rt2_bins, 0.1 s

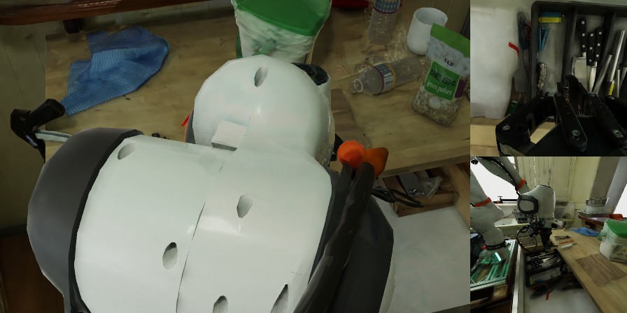R 343 -192 61, 0 -1 -100, -11 99 -1, 24. Camera -190 2 860, 66 -13 -74, -19 -98 0

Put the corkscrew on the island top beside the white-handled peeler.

0 151 127 129 128 128 128 255
